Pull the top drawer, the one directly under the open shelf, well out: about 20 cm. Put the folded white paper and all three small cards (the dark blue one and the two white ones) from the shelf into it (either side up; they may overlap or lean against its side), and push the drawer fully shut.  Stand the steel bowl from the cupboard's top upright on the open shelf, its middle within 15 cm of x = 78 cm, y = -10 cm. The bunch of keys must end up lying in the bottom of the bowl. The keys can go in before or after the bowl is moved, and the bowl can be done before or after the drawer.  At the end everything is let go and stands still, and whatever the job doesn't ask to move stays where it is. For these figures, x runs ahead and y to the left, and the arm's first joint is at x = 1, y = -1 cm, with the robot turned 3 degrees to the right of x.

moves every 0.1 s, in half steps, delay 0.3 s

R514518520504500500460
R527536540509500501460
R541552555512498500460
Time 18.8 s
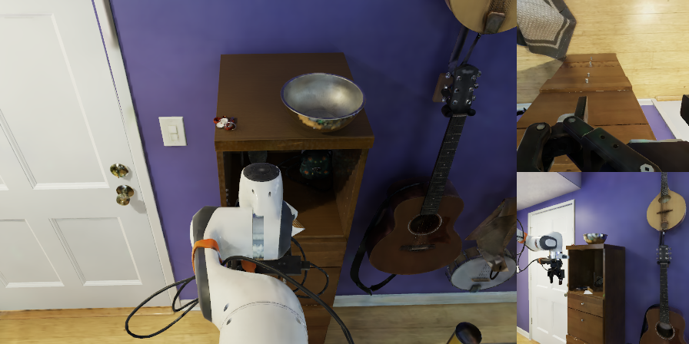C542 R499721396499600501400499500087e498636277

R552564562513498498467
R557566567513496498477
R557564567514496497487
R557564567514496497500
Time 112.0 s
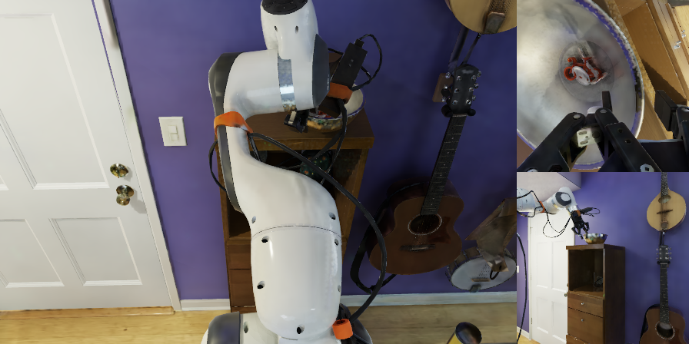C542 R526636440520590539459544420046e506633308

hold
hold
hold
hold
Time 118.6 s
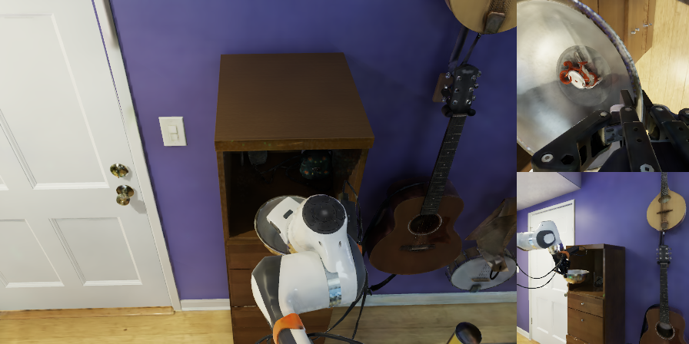C542 R521706400497591542500542409010e535659253

R485554568
R482550576
R482542587
R484530600
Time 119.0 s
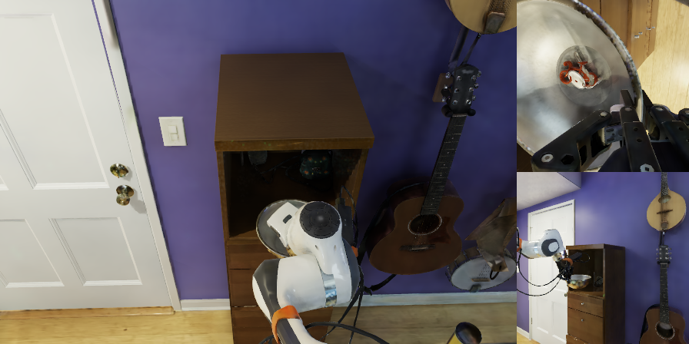C542 R521715406498591542500542409010e533653259

R485520606
R485516610
R481516612
R480516610
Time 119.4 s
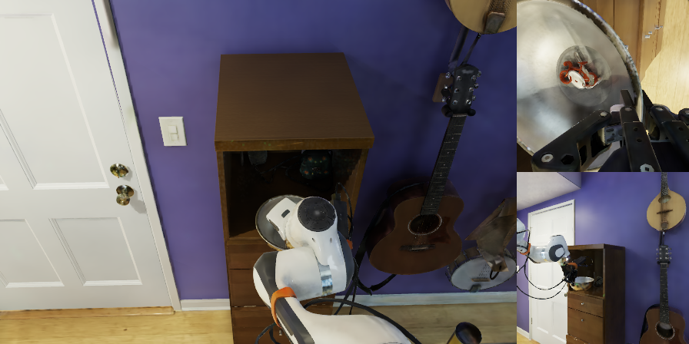C542 R521721417497590543500543410010e533646271

R479518609
R479518600
R481518589
R483514567
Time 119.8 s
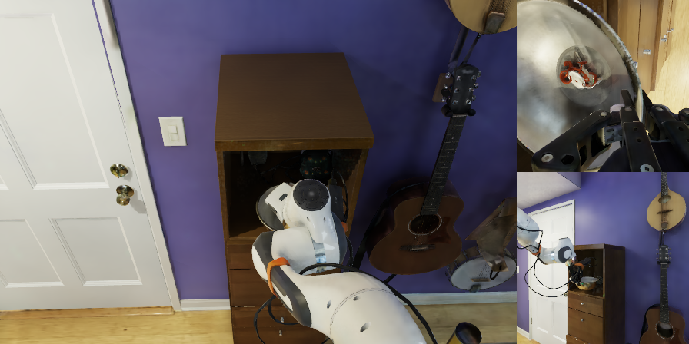C542 R522723429499590543500543410010e531640286

R481518554
R480520544
R480522537
R480520533
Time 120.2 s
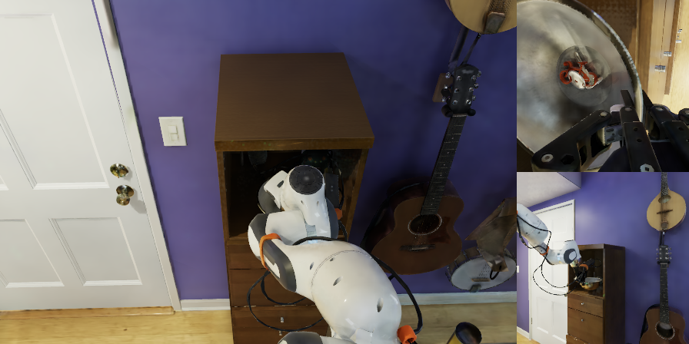C542 R521725443500590543499543410010e525637301

R479516527
R479518520
R476520516
R477522512
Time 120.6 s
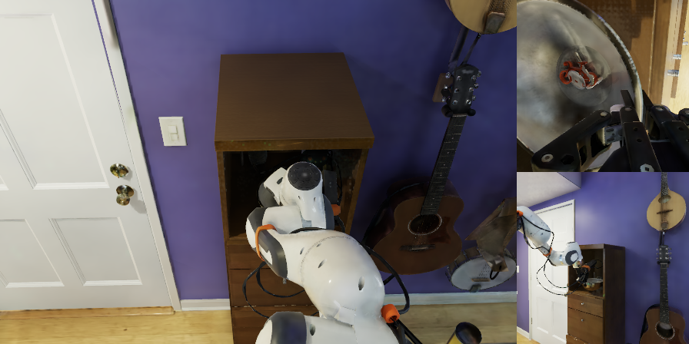C542 R522727447500590543499543410010e522636306

R477524512
R476518509
R475514506
R476508504
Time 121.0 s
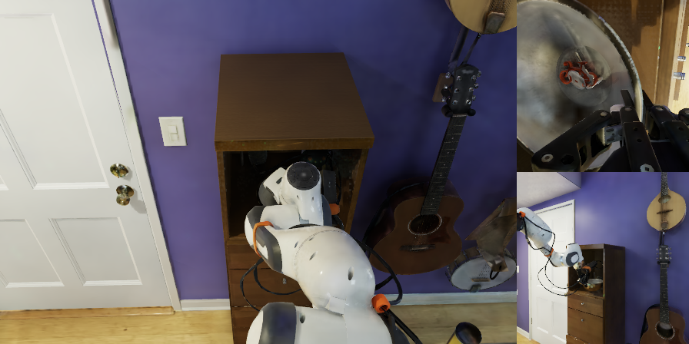C542 R522730450500590543499543410010e520635310

R476506502
R476506502
R476506502
R478506501
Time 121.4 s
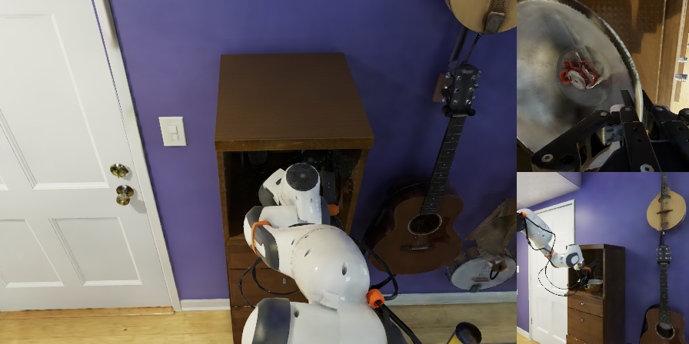C542 R522731450501590543500543410010e519635311

R484506500
R490506497
R496504495
R499504495
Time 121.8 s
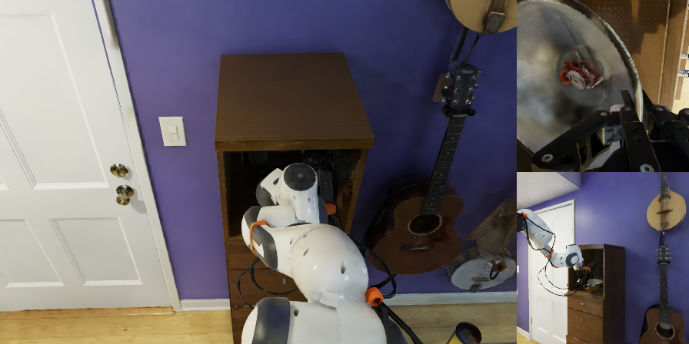C542 R520731451500590543501543410010e519635312

R500502496
hold
hold
hold
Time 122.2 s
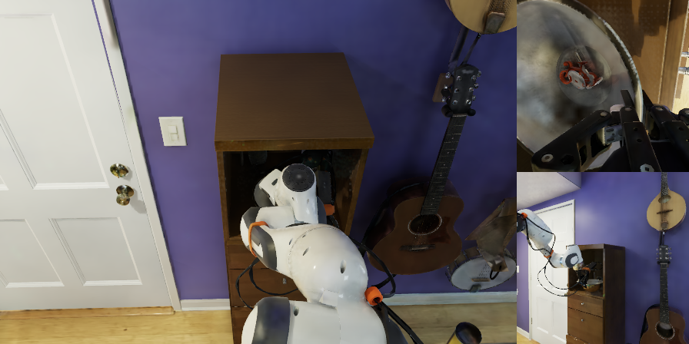C542 R519731451500590544501544410010e519635312

hold
hold
hold
hold
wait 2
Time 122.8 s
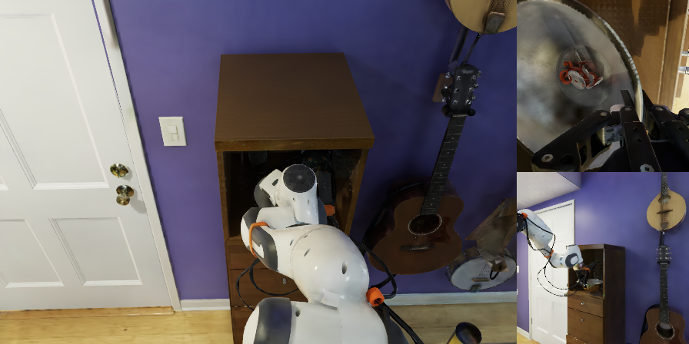C542 R519732451499590544501544410010e519635312

hold
hold
R500502500498500499535
R500502500498500499535
R500502500498500499534
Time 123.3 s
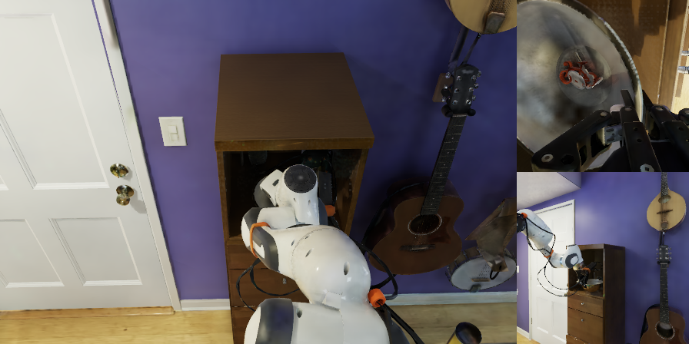C542 R519731450499590544501544410010e519635311

R500502500498500499524
R500502500498500499515
R500502500498500499505
hold
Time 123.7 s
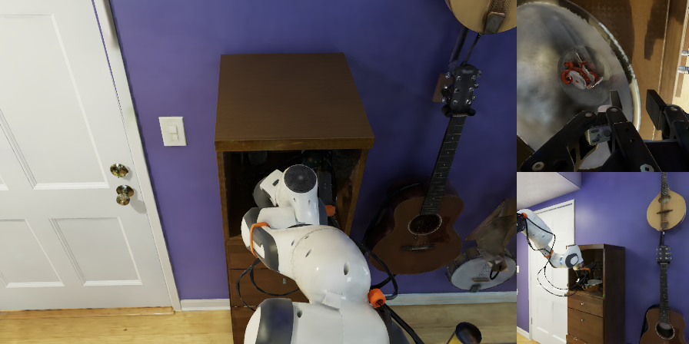C542 R519731450499590544501544410030e519635311

hold
hold
hold
hold
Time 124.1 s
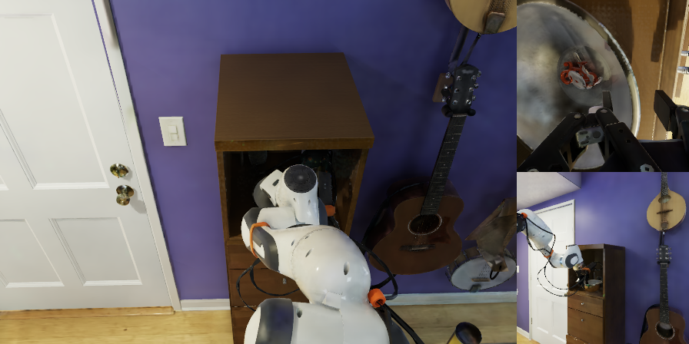C542 R519732450499590544501544410045e519635311

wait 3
R499496502
R500476493
R500454481
R501436468
R506426455
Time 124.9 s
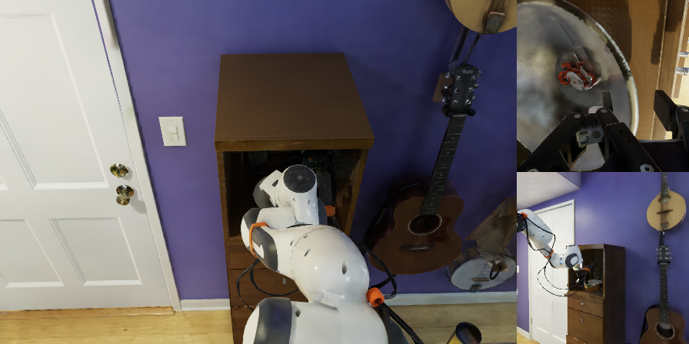C542 R519732450499590543501543410045e519635311

R510424433
R510426415505504503500
R506436401505504503500
R502448396505502503500
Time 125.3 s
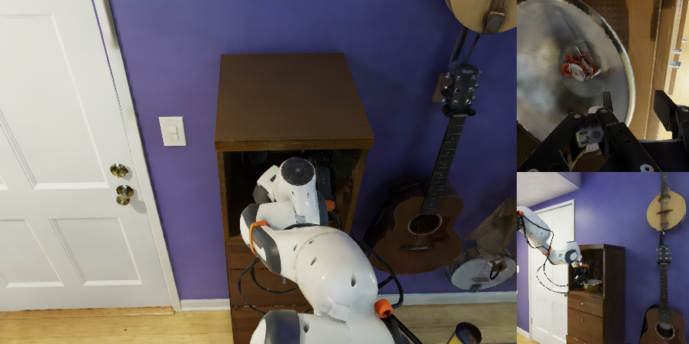C542 R518725447500591542503542409045e522636306

R499460401505502503500
R498474426505502503500
R497480435506504501500
R498484445506504501500
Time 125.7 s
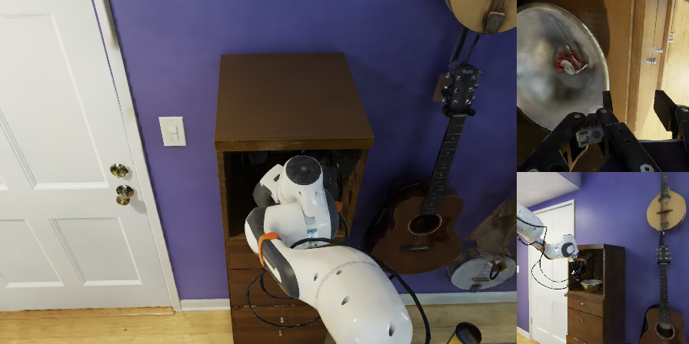C542 R520716436500591541503541409045e528638292

R501486449505504499500
R502488454505504499500
R504490458504504498500
R504490463504504498500
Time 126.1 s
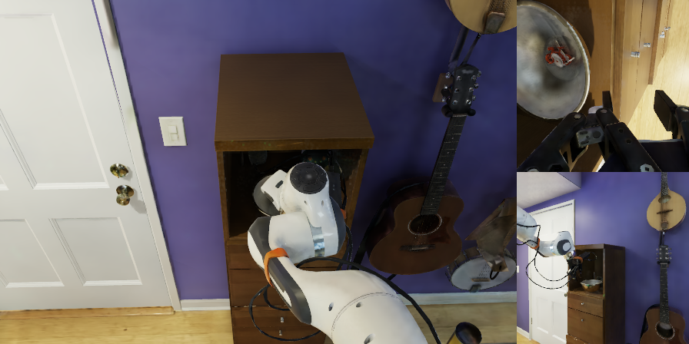C542 R519713428498591542503542409045e532642282

R504492467504506498500
R504492470504506498500
R506492471504506498500
R507494474504506498500
